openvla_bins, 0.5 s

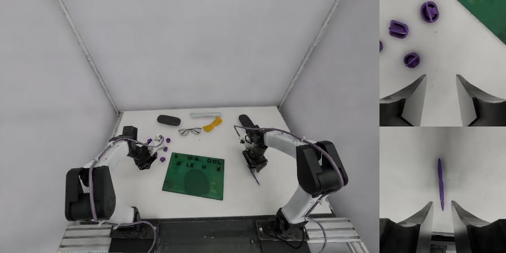R 328 221 833, 3 64 77, 96 -23 15, 27. L -214 185 835, 40 39 83, 48 68 -55, 44. Camera 825, -3 -65 -76

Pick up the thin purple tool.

128 127 128 129 128 128 72 123 122 136 126 136 179 117
